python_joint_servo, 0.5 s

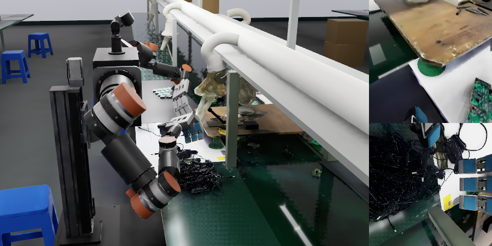R joints 130 -66 3 110 -52 -17 -107, 273 -84 114, 29 -1 -96, -77 -59 -23, 53, tips -101 -59 140, -108 -125 141, -84 -144 139, -57 -160 136. L joints -142 -32 -28 49 -136 -107 -23, 386 524 69, 64 6 -77, 9 -100 -1, 137, tips -103 38 147, -153 199 130, -123 215 130, -91 227 130. Camera 42 -1768 838, 13 93 -34, 99 -14 0
right.servo_j([2.266, -1.159, 0.061, 1.919, -0.903, -0.290, -1.871])
right.gripper.move(0.053)
right.move_thumb(-0.101, -0.059, 0.140)
right.move_index(-0.108, -0.125, 0.141)
right.move_middle(-0.084, -0.144, 0.139)
right.move_ring(-0.057, -0.160, 0.136)
left.servo_j([-2.473, -0.553, -0.483, 0.848, -2.380, -1.875, -0.396])
left.gripper.move(0.137)
left.move_thumb(-0.103, 0.038, 0.147)
left.move_index(-0.153, 0.199, 0.130)
left.move_middle(-0.123, 0.215, 0.130)
left.move_ring(-0.091, 0.227, 0.130)

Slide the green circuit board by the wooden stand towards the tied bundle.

right.gripper.move(0.054)
right.move_thumb(-0.100, -0.059, 0.140)
right.move_index(-0.108, -0.124, 0.141)
right.move_middle(-0.083, -0.144, 0.139)
right.move_ring(-0.056, -0.159, 0.135)
left.servo_j([-2.472, -0.564, -0.483, 0.835, -2.374, -1.875, -0.391])
left.gripper.move(0.140)
left.move_index(-0.153, 0.199, 0.131)
left.move_middle(-0.123, 0.215, 0.131)
left.move_ring(-0.090, 0.227, 0.131)
